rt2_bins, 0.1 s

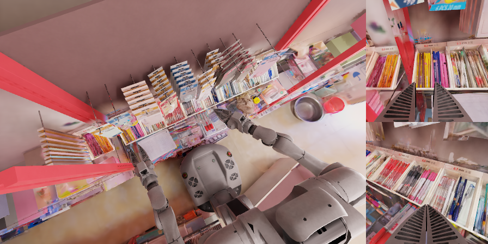R 446 -104 337, 79 37 -48, 47 -88 9, 0. L 429 426 348, 90 14 -41, 10 -99 -12, 39. Camera 251 209 1310, 21 -10 -97, -41 -91 0

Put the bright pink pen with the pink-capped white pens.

0 125 137 127 123 133 146 255 128 128 128 128 128 128 170
